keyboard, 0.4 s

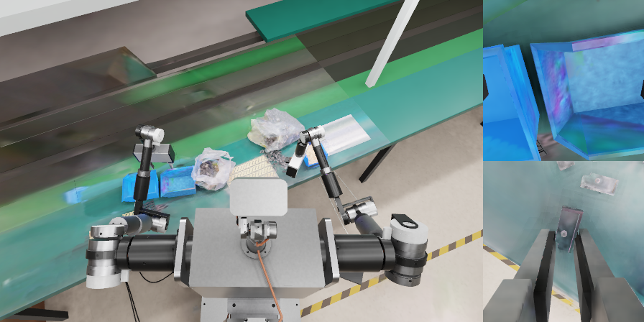R 239 1254 668, 0 100 0, 45 0 89, 9. L -382 1159 648, 1 100 4, 100 -1 -2, 82. Camera 1291, -1 86 50, 100 1 0

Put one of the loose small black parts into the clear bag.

R> r23 x9
